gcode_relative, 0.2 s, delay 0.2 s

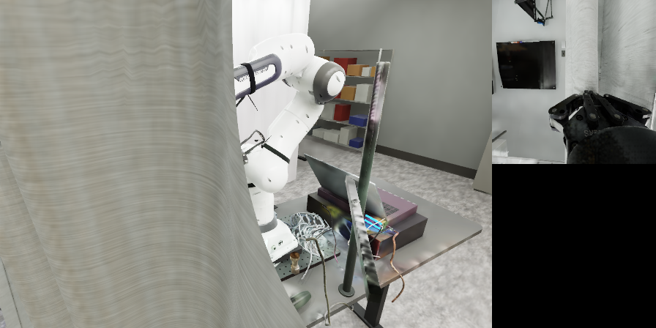R 509 101 684, 97 8 -21, -8 100 0, 6. Camera 404 704 728, -42 -83 -38, -89 45 0

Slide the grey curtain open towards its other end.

G91 G1 X0.1 Y0.4 Z0.0 A0.0 B0.0 C0.0 S0.3
